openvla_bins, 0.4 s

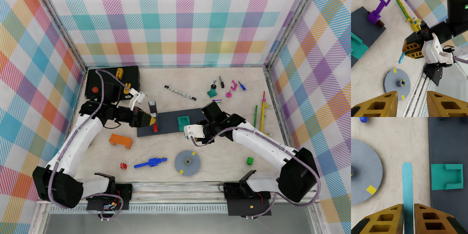R 93 84 909, -46 27 85, -12 -96 23, 9. L -93 10 796, 89 17 43, 39 23 -89, 27. Camera 960, -1 -50 -87

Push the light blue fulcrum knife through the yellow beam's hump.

104 108 106 156 111 115 0 141 130 133 128 128 127 73
